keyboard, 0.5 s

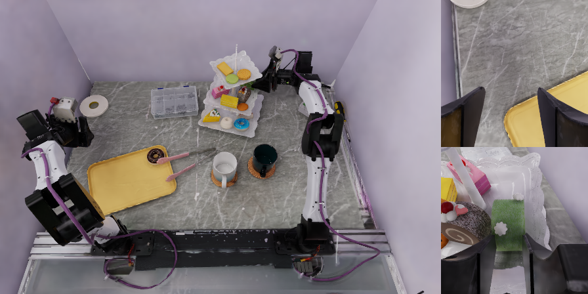R 157 772 769, -94 18 27, 28 3 96, 31. L -461 781 516, 8 58 81, 100 0 -10, 60. Camera 944, 2 86 52, 100 -2 0

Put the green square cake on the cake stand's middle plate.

R> d4 r8 s2 z12
